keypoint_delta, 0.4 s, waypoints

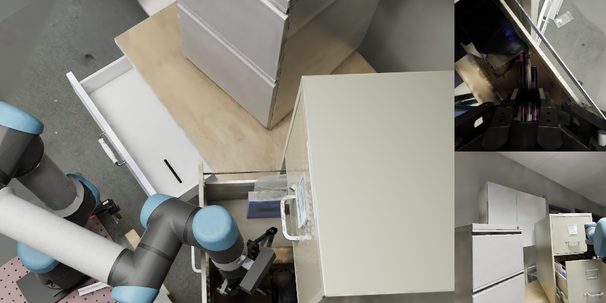R 39 1267 209, 22 96 -17, -55 -2 -84, 23. Camera 1645, 0 93 38, 100 0 0

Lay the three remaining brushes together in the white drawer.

R490434520488500481513501519
